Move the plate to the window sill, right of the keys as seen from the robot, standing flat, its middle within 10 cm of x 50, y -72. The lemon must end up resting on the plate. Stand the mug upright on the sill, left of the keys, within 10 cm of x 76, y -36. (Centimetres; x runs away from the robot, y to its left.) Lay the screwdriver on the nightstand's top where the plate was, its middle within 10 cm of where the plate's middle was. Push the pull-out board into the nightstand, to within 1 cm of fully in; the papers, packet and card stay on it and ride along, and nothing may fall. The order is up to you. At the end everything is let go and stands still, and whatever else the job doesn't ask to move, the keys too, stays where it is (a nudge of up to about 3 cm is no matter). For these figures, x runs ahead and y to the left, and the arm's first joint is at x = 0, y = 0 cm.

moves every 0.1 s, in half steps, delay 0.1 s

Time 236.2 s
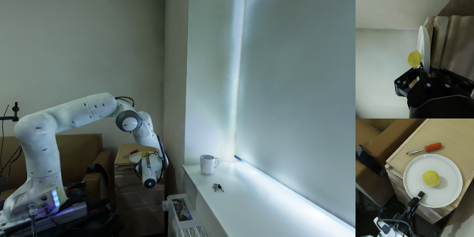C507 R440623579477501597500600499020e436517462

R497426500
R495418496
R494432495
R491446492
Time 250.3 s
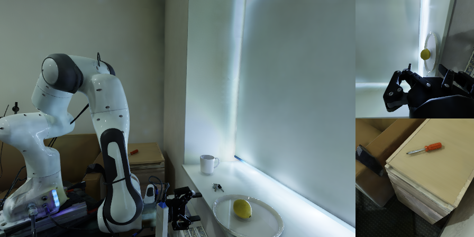C507 R525594401596505526495600499089e425477394

hold
R503504503
R504506501
R504506501
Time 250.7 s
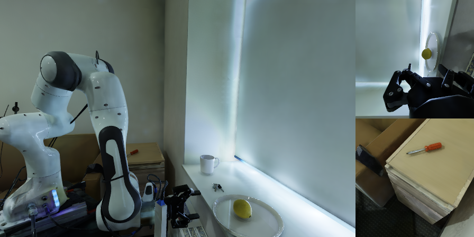C507 R524593401596504527496600499089e425476394

R504506501
R504506501
R504506501
R504506501
R504506501
R506506499
R506506499
R506504499
R506504499
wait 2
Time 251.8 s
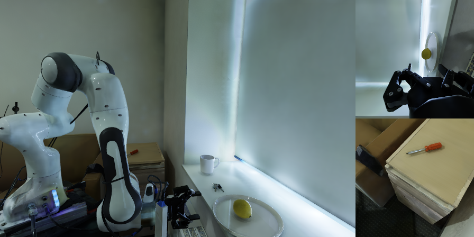C507 R525593401596504527496600499089e425477394

hold
hold
hold
hold
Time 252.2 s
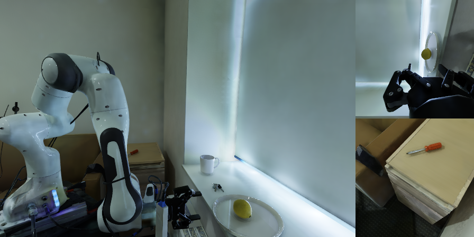C507 R525594401596504527496600499089e425477394

hold
hold
hold
hold
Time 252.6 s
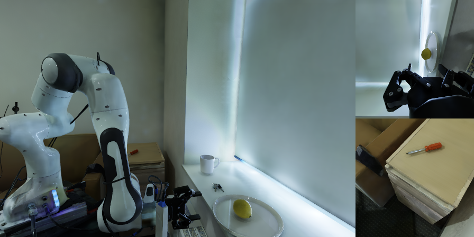C507 R525594401596504527496600499089e425477394

hold
hold
hold
hold
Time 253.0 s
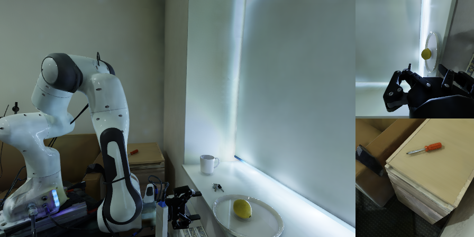C507 R525594401596504527496600499089e425477394

hold
hold
hold
hold
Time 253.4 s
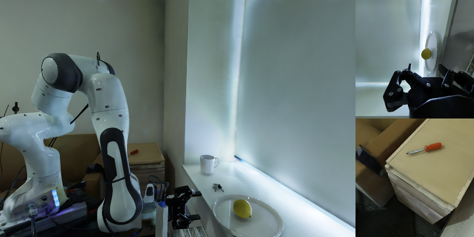C507 R525594401596504527496600499089e425477394

done
